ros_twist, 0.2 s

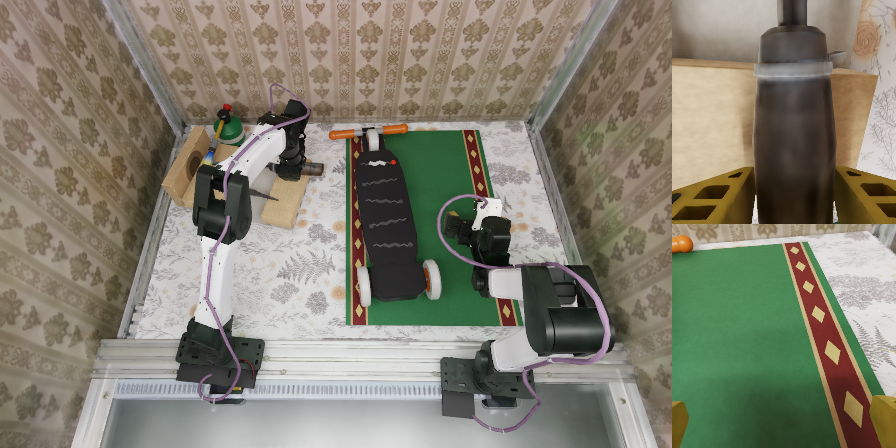R 377 -287 82, 90 -2 -43, -2 -100 -1, 93. L 502 204 78, 30 8 -95, 95 -2 30, 37. Camera -149 -9 938, 48 7 -87, 10 -99 -3

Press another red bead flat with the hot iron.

right_twist: {linear: {x: 0.000, y: 0.000, z: 0.000}, angular: {x: 0.00, y: 0.00, z: 0.00}}
right_gripper: {position: 0.093}
left_twist: {linear: {x: 0.000, y: 0.000, z: -0.002}, angular: {x: 0.00, y: 0.00, z: 0.00}}
left_gripper: {position: 0.000}
